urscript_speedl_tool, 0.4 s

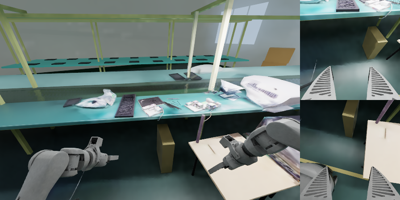R 378 643 427, -12 94 31, 93 0 36, 119. L -258 628 489, 7 77 64, 100 -2 -8, 109. Base. Camera 643, 0 45 89, 100 1 0

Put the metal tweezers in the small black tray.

speedl(in_tool([0.036, 0.164, -0.203, 0.09, -0.24, -0.30]), a=5) # right
rq_move(3) # right
speedl(in_tool([0.230, -0.070, -0.152, -0.07, 0.09, 0.06]), a=5) # left
rq_move(24) # left
set_base([0.000, 0.000, 0.000])
